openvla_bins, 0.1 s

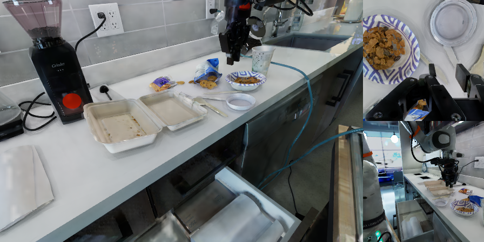R 165 -196 564, 9 80 60, -69 48 -54, 30. Camera 301, -8 -83 -56

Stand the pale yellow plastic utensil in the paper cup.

121 137 124 127 130 130 108
